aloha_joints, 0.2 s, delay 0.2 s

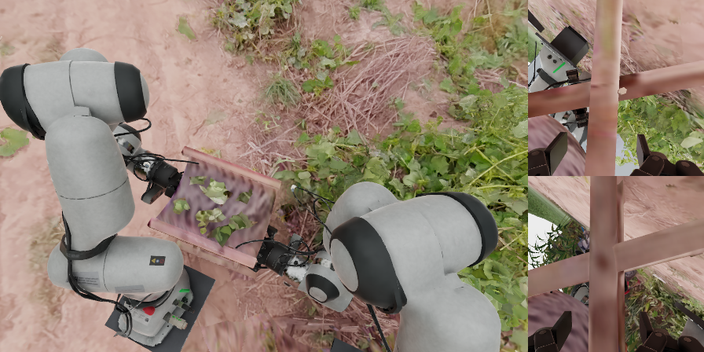R joints 36 33 8 -155 141 90 -46, 216 160 201, 14 99 -8, -79 7 -61, 75. L joints 22 33 20 -137 -50 87 -41, 280 317 199, -3 -98 -22, 78 11 -61, 75. Camera 11 -15 1114, 41 18 -90, 41 -91 0
[0.392, 0.583, 0.349, -2.392, -0.871, 1.511, -0.709, 0.83, 0.631, 0.575, 0.134, -2.707, 2.462, 1.577, -0.804, 0.84]

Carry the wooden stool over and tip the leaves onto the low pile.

[0.392, 0.586, 0.349, -2.388, -0.868, 1.511, -0.709, 0.39, 0.630, 0.575, 0.134, -2.708, 2.462, 1.577, -0.806, 0.39]
